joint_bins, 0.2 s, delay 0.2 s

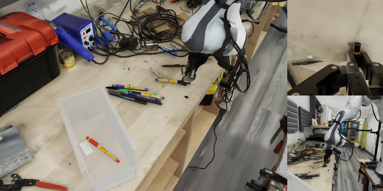R joints -3 23 1 -137 47 171 -73, 523 -57 15, 22 10 -97, -40 92 0, 13. Camera 260 617 652, 39 -58 -71, -83 -56 0

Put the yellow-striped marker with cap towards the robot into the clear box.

136 114 116 124 106 117 147 1
